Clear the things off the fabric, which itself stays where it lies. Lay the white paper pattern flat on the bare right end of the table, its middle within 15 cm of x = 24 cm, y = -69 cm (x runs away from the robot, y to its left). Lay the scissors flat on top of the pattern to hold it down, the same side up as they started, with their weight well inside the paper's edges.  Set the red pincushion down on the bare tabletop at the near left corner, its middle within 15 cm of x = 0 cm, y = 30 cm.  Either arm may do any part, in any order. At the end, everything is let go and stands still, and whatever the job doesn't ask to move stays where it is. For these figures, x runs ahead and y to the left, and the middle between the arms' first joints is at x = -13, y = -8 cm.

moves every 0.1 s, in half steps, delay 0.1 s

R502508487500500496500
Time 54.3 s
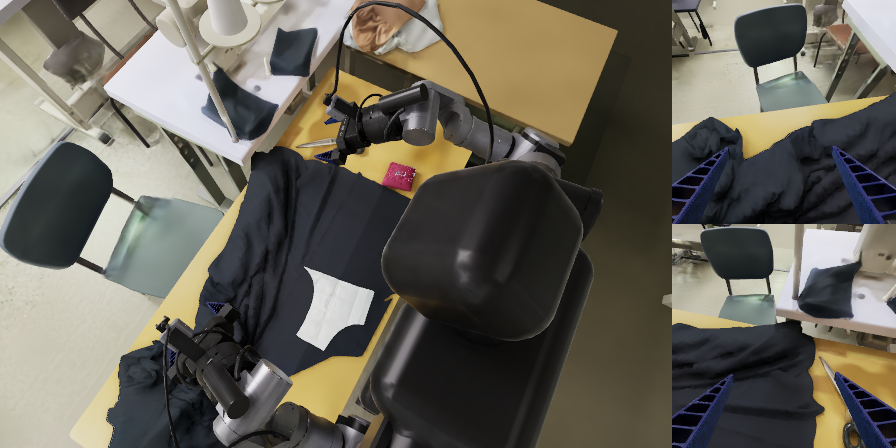C570 R489705383421558519524501597103e603679351 L422705269436557552562498579103e508703206

R505516476498500492500
R509534441494500482500
R514550417492502475500
R517560390491500468500
R519566382489500462500
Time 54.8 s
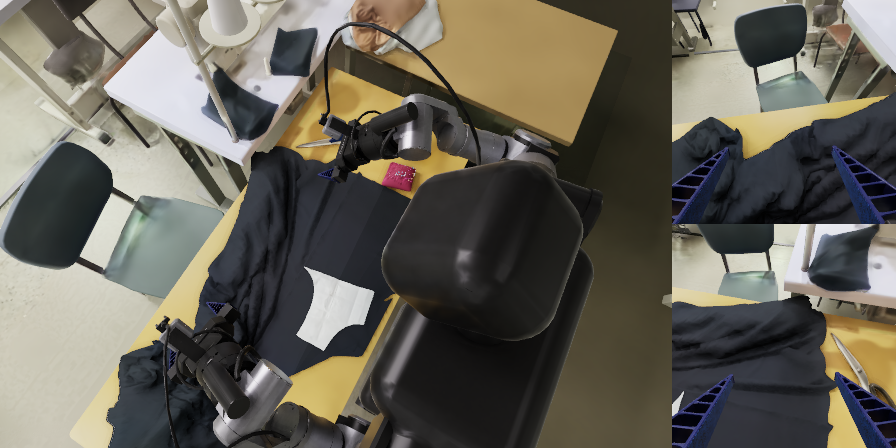C570 R492714371431570518527501596103e599681351 L422705269436557552562498579103e508703206

R519568375488500463460
R517568376488500463460
R519572375489500462460
R520572379489500462469e412520489
R523572377487500461481e415514485
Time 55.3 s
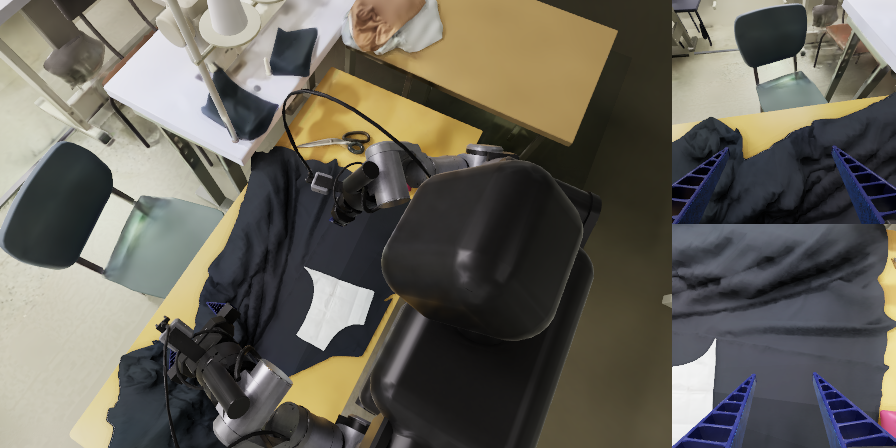C570 R498733340460591511531502595053e580689348 L422705269436557552562498579103e508703206

R525572385490500459493
R524572386489500462500
R521570395490500464500e425504472
R520560419493500472500e440498482
R513552439495500480500
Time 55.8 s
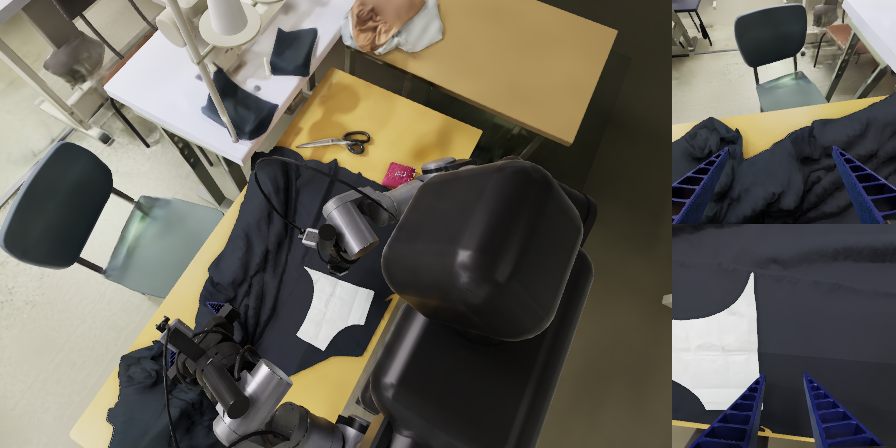C570 R504751312492600502533501594040e561693341 L422705269436557552562498579103e508703206

R510540466497500488500
R503530482499500494500
R501516497e485486518
R501504497e486486520
R500500507
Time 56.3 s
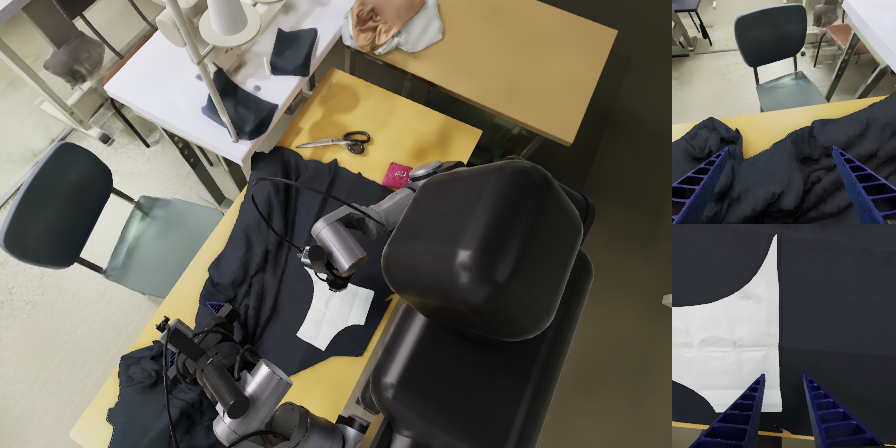C570 R506758304500600499533501594040e556692339 L422705269436557552562498579103e508703206

hold
hold
R500502496
R499504491
R499506487
R499504491e480480521
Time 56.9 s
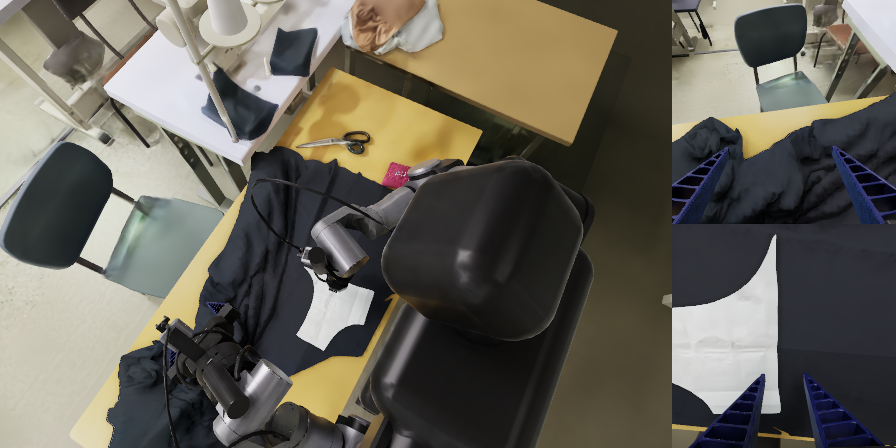C570 R506759304500600500533500594040e555692340 L422705269436557552562498579103e508703206

R499504491e475474529
R497504499
R501506490
R500504493
R499508494e483482515
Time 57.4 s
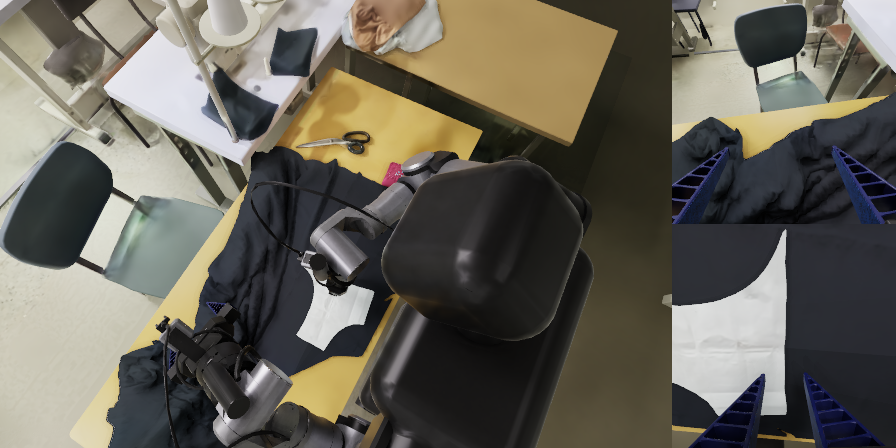C570 R506760302500600500533500594040e551689343 L422705269436557552562498579103e508703206

R499512498e481478518
R500512507
R501510502
R500510500
R500512500e491490508
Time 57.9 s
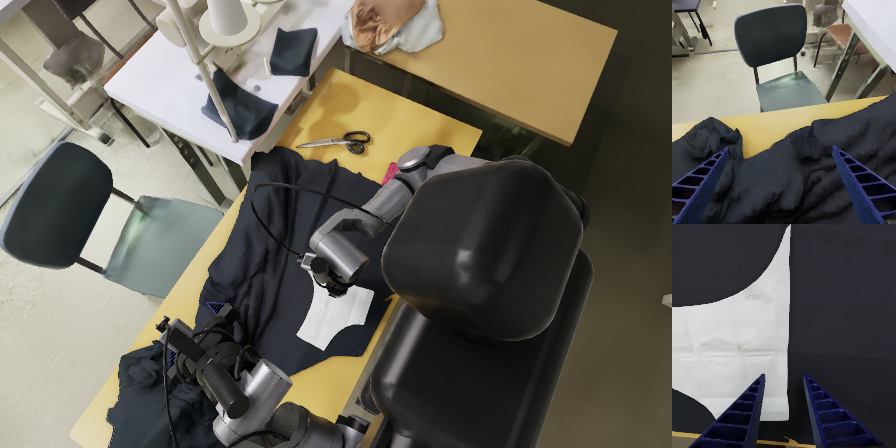C570 R505762302500600500533500594040e549686345 L422705269436557552562498579103e508703206

R502514499e489488509
R500508504
R501506502
R500506500
R500506500
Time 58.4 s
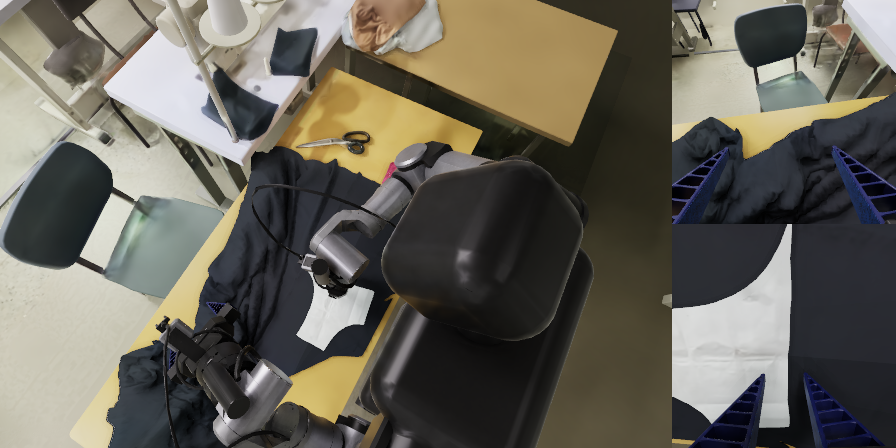C570 R505764302500600500533500594040e548685346 L422705269436557552562498579103e508703206

R500506500e491492505
R502508499e491490505
R502508503
R500500500
hold
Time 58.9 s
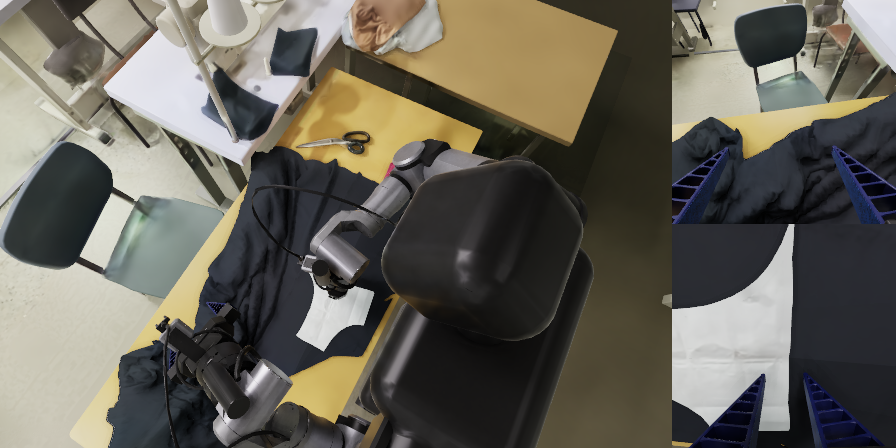C570 R505765301500600499533501595040e547684346 L422705269436557552562498579103e508703206

hold
hold
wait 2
R500500500500500500460
R500500500500500500460
R501500502500500500474
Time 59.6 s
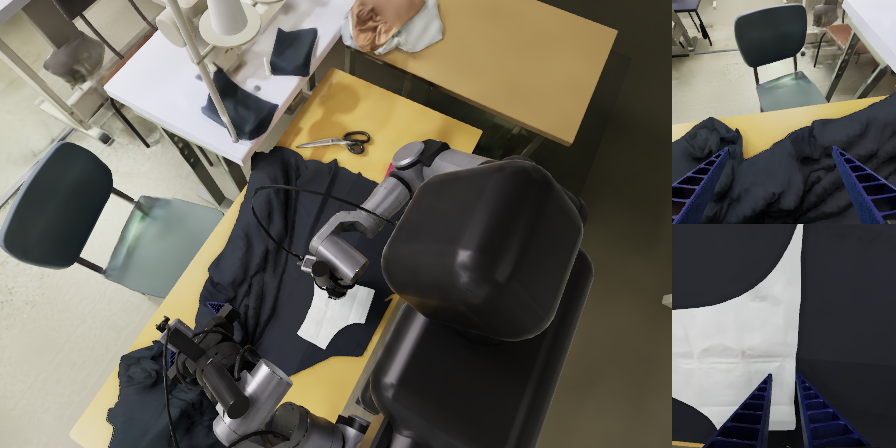C570 R505765301500600500533500594017e547684346 L422705269436557552562498579103e508703206

R502500499498500501492
R502500499498500501492
R500500500500500500492
R500490500
R500478500
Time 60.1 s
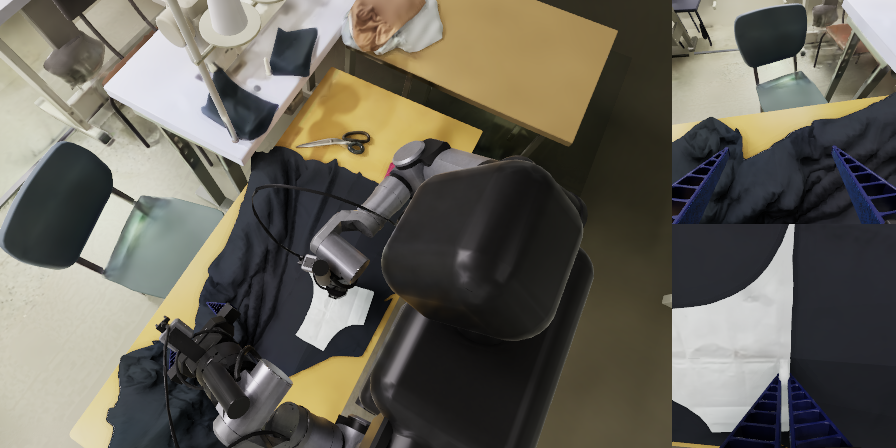C570 R506765301500600500533500594008e547684347 L422705269436557552562498579103e508703206

R497456499
R494442501
R493462500e486478515
R495486499e490484511
hold
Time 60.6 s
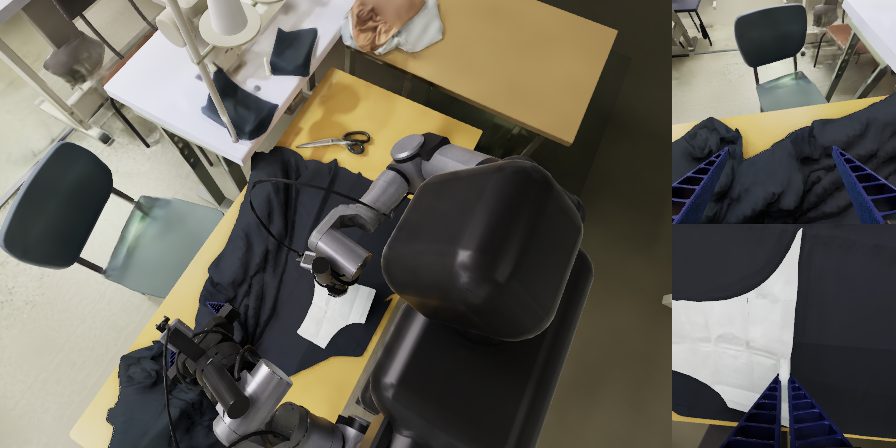C570 R506757301500600499533500594008e545681349 L422705269436557552562498579103e508703206

hold
hold
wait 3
R497486506500502500492
R494474510500506500492
R485440525501516502492
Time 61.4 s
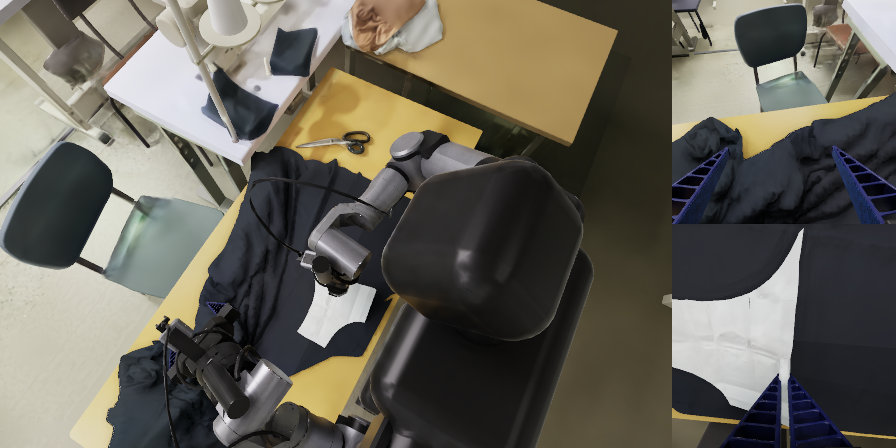C570 R506755301500600499534500594008e544679350 L422705269436557552562498579103e508703206

R479414536501522502492e483446538
R469390546500526504492e477428548
R467378550503528505492
R468376556503532505492
R470378559501532506492
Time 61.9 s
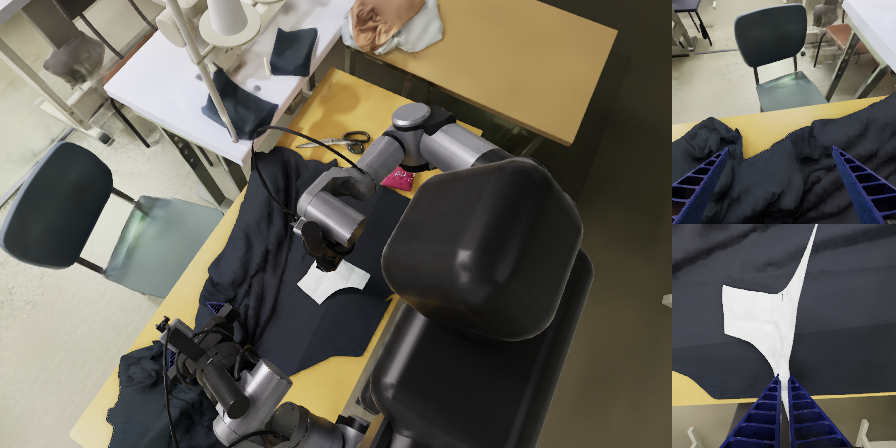C570 R501730312500600500555500584008e542665359 L422705269436557552562498579103e508703206

R484398586504534507492e524410556
R493416606505538509492e548404562
R507444626508538509492
R515462628508536509492
R526484631508534509492
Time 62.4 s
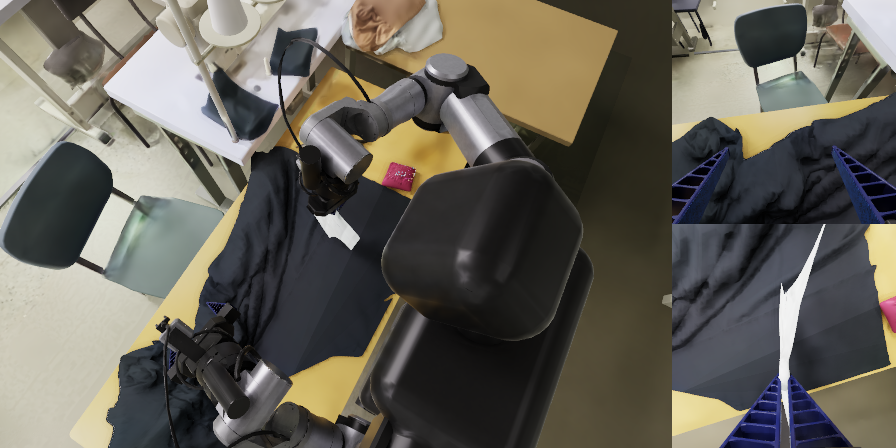C570 R500709337494600506579501562008e552647371 L422705269436557552562498579103e508703206

R527494633506532510492e600444527
R531500635508532509492e595444519
R533502639510534508492
R533502634507534508492
R532500637508534509492
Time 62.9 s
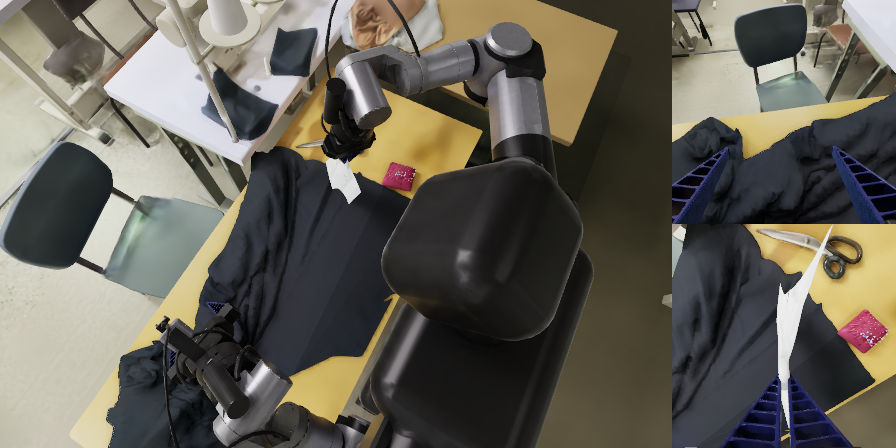C570 R507708371488598515593506537008e575635377 L422705269436557552562498579103e508703206

R532500637508534509492
R534502636508532509492
R533502639508534509492
R535502637507534508492
R535502637507534508492
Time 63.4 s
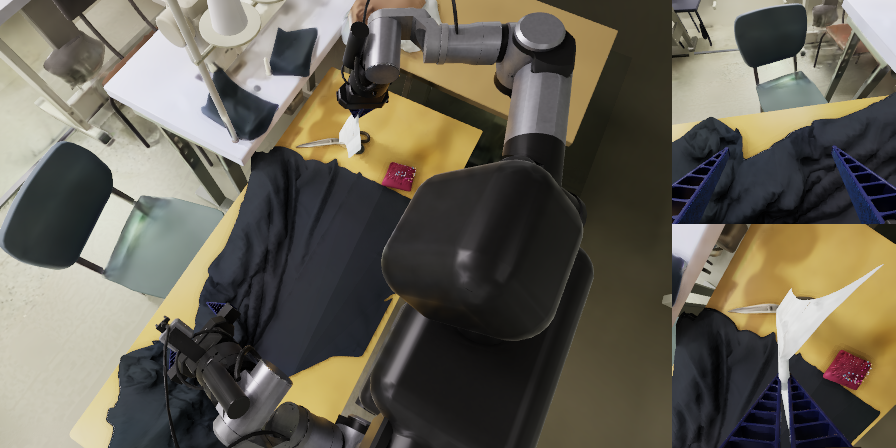C570 R514708406486596525599512510008e585631376 L422705269436557552562498579103e508703206

R536502636508534509492
R544518625505534509492e492536502
R552530616502536508492e485544502
R563556572496534505492
R571570537492528502492
